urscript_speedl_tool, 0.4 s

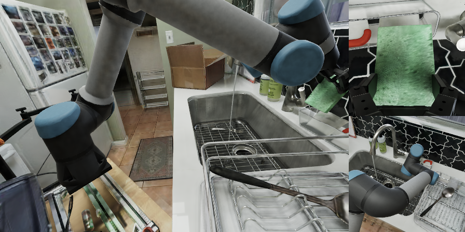R 468 187 492, 64 74 21, -10 -19 98, 66. Camera 378, -5 43 90, 99 12 0

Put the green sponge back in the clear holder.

speedl(in_tool([-0.010, -0.016, 0.122, 0.00, 0.00, 0.00]), a=5)
rq_move(177)
